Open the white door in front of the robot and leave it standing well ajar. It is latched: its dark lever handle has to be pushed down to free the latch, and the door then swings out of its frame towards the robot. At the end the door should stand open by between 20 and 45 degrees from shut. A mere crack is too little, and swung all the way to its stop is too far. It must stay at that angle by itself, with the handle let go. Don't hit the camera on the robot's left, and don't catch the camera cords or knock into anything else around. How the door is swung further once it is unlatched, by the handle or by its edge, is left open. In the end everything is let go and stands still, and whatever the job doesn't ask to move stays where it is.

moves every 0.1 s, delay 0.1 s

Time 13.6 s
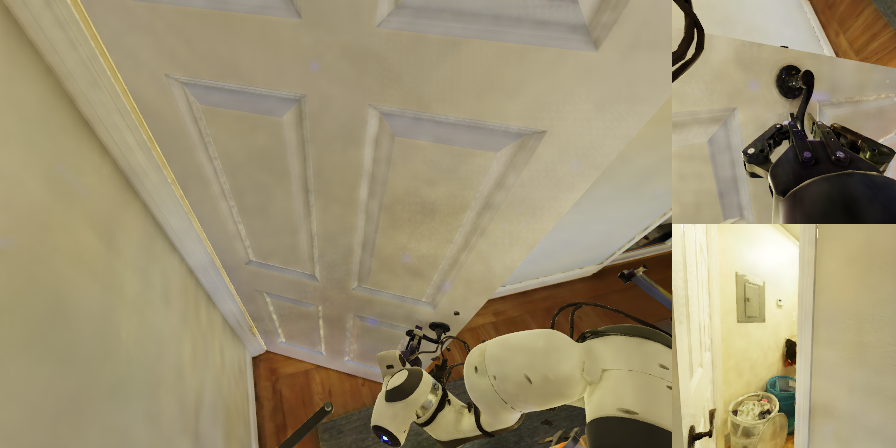C552 R566748340540542582484591461029e601618270

R506495499500501500540
R506494497501500500540
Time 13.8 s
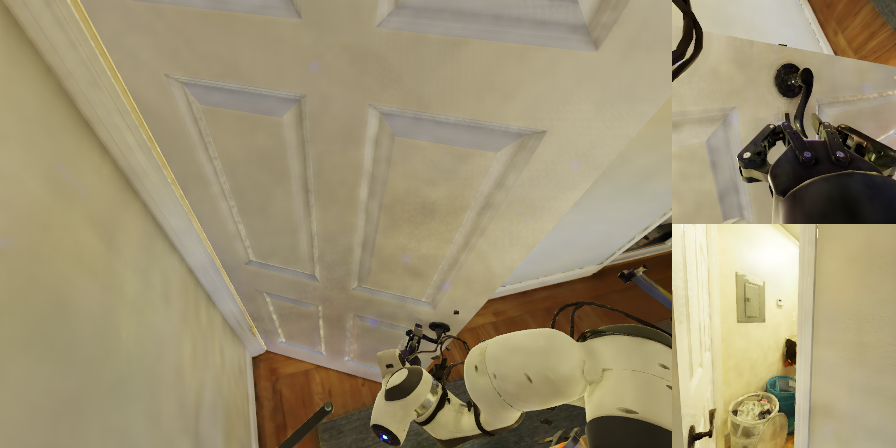C552 R566748340540542581484591461046e601618271

R502492490501500500537
R499490483501500500528
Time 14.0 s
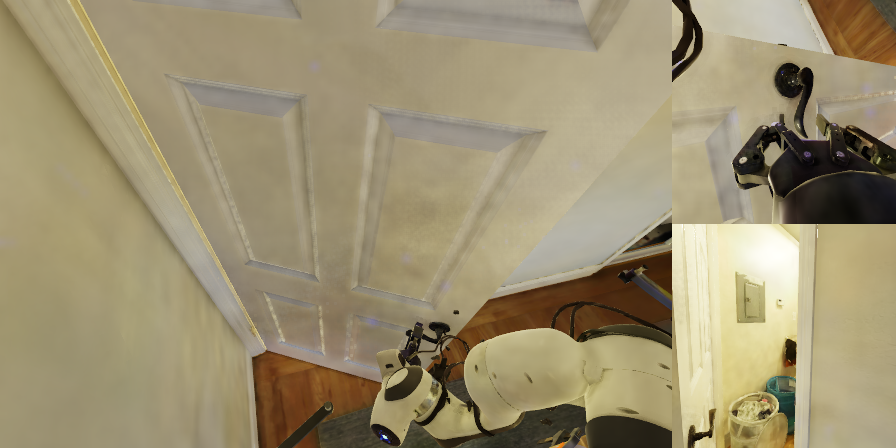C552 R566748340540542581483590461064e601618271

R495486471501498500519
R494482463501497499511
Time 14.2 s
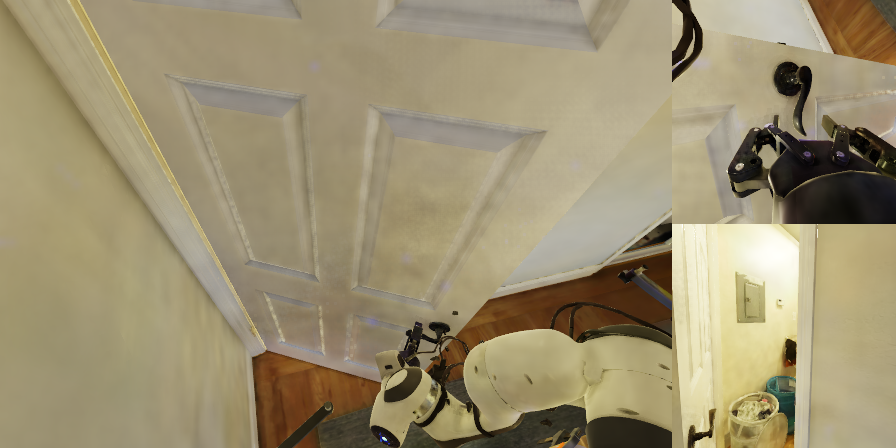C552 R564748339539543582483590460081e601618270

R498480462501497499500
R505477464502496498500
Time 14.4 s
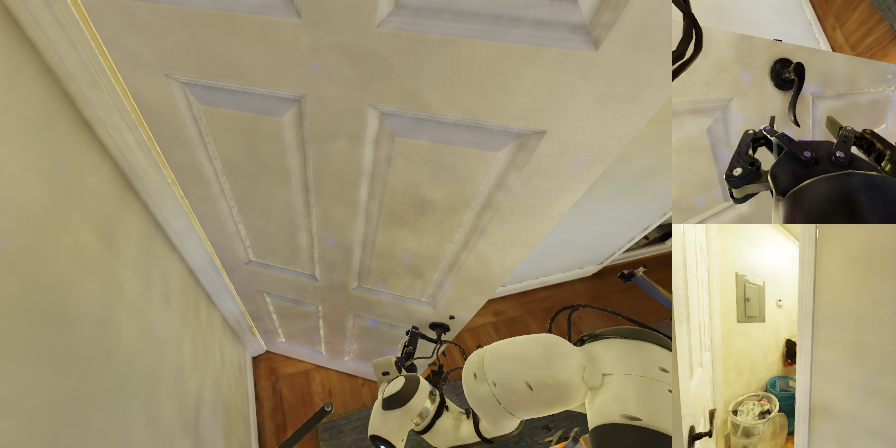C552 R561748335536544582484590459087e600617269

R511476470502495498500
R515477474503495498500
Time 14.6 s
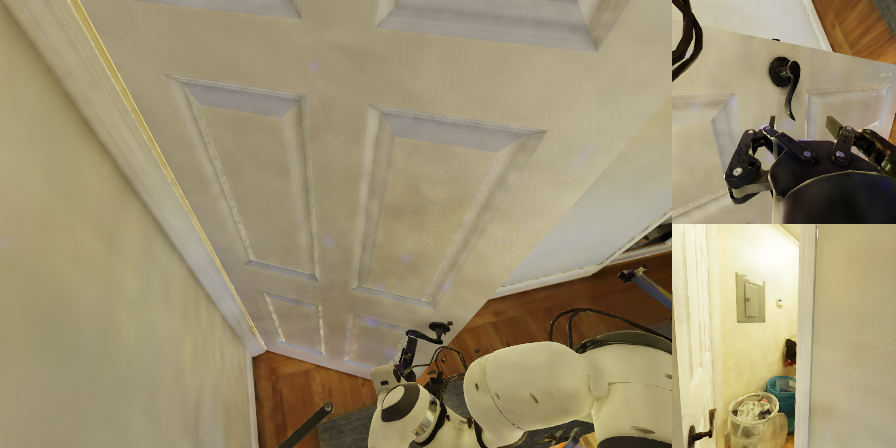C552 R559747330533544583485590458087e600616266

R516479478502496499500
R514481481502496499500
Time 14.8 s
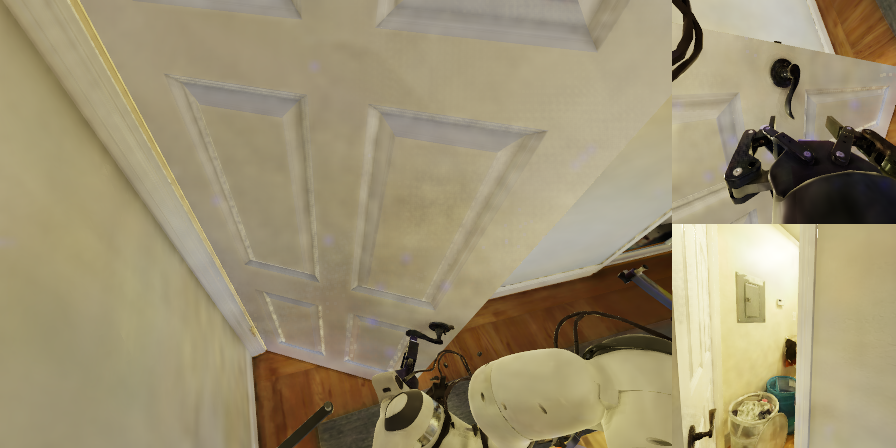C552 R559745327531544584487590458087e601614264

R513482484502497499500
R513482484502495499500
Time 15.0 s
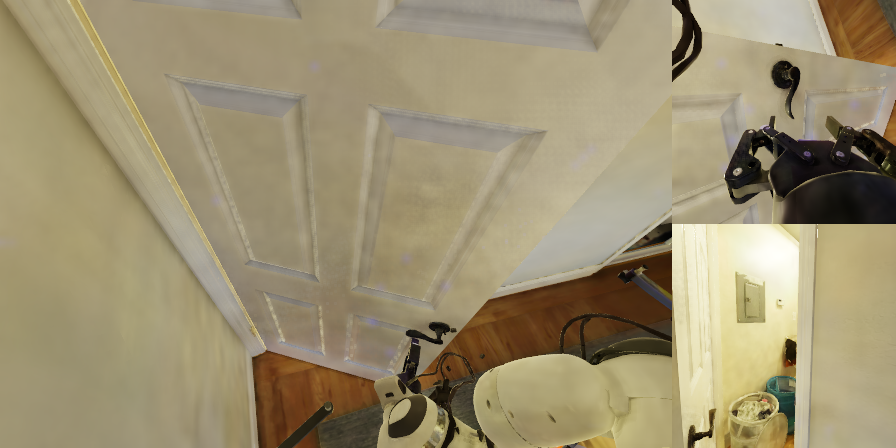C552 R559744325530544585488590458087e602613262

R513481483502494500500
R513483487502495500500
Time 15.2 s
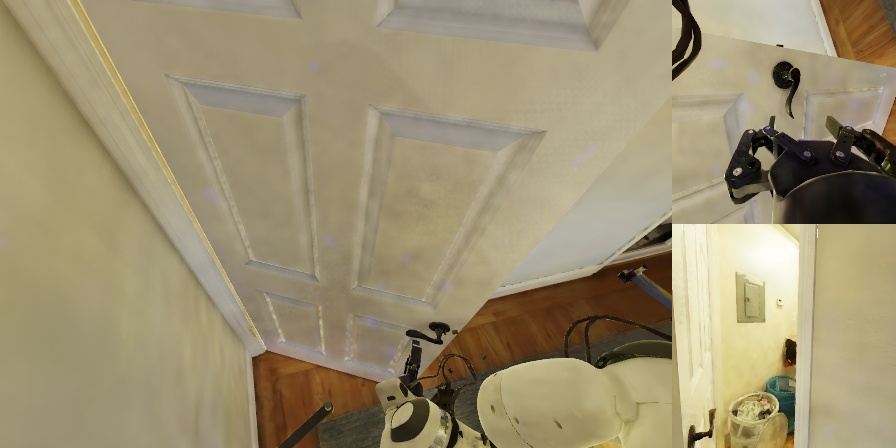C552 R560743324528544585489590458087e603611261

R512484491503496500500
R511486494503498499500
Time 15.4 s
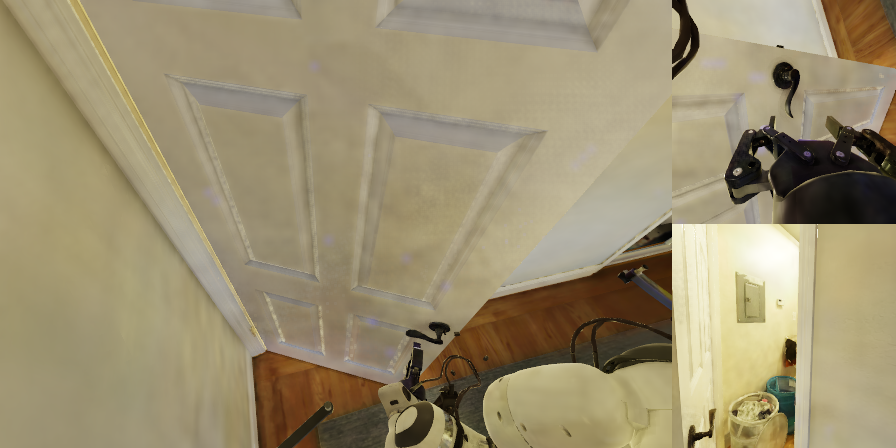C552 R560742322526544586489590457087e604610259

R510488495
R510490496
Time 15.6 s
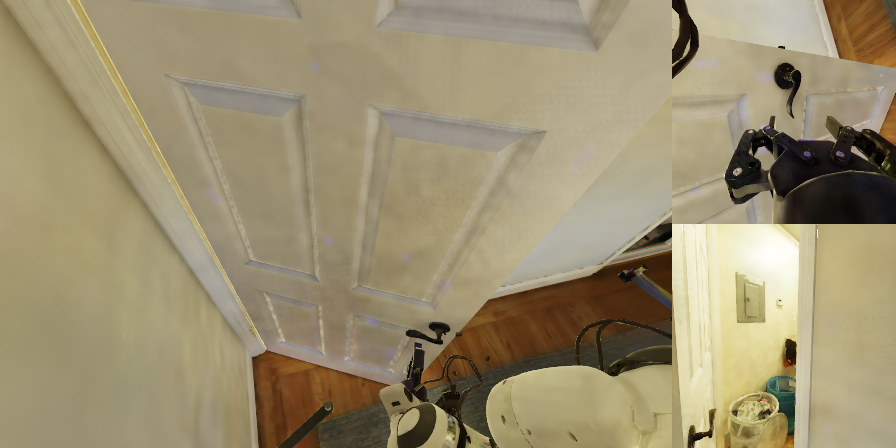C552 R560742322526544586490590457087e604609259

R510490496
R509490497
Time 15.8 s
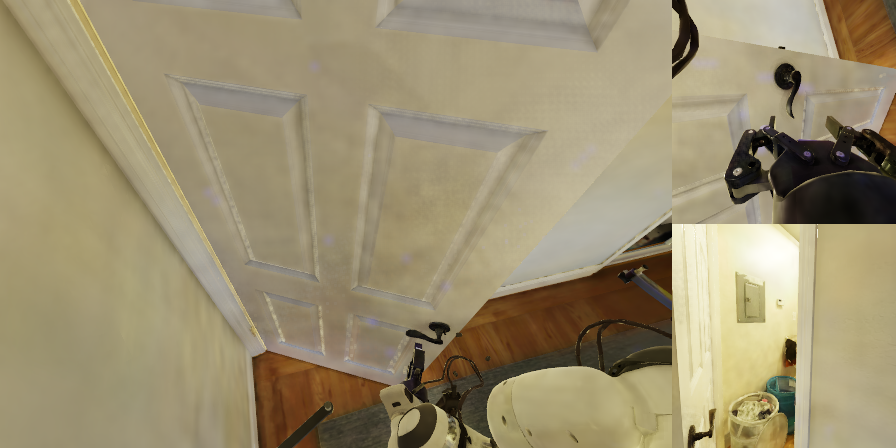C552 R561741321526544586490590457087e604609258

R506491498
R503494499
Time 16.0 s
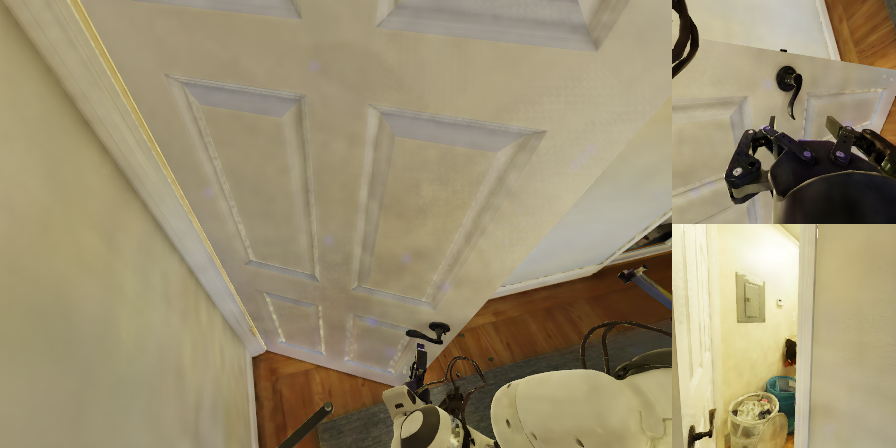C552 R562740321525543587491590458087e605608257

R501497500
hold
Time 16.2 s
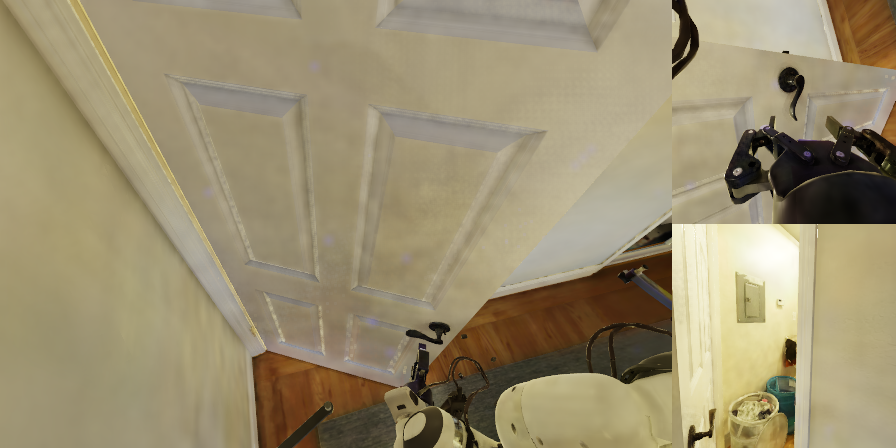C552 R563739321525542587491591459087e606607256

hold
hold
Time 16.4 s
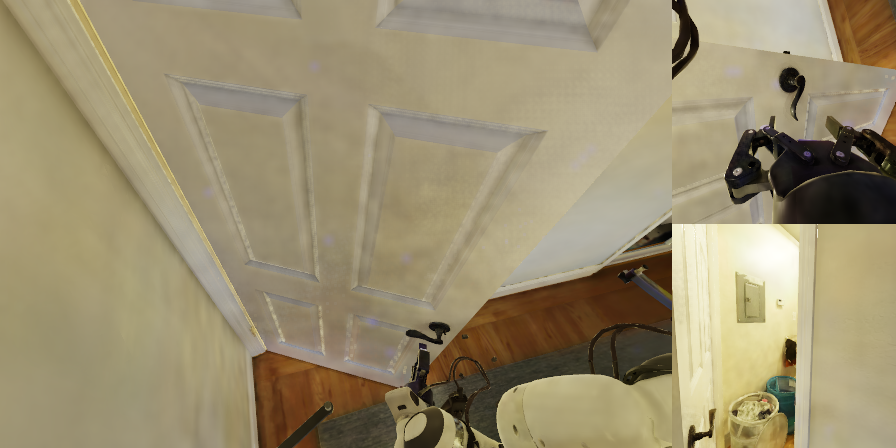C552 R563738321525542587491591459087e606607256

hold
R499502500
R499502500
R499502500
R499503500
R499503500
R499503500
R499502500
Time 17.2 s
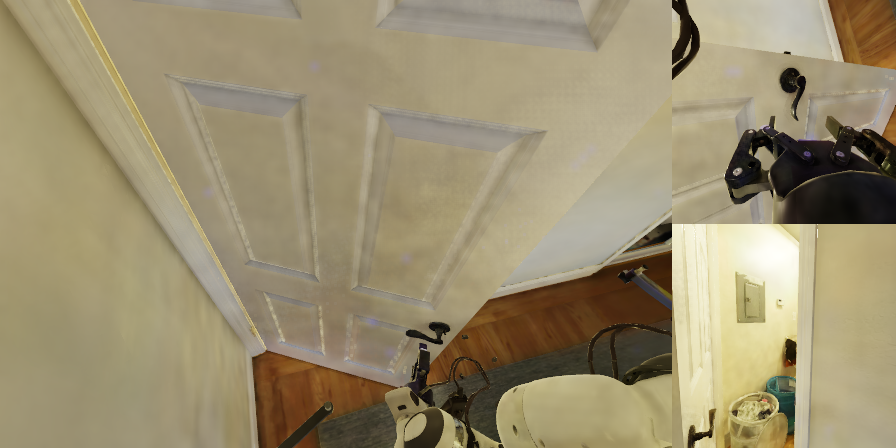C552 R563739321525541587491591459087e606607256

hold
hold
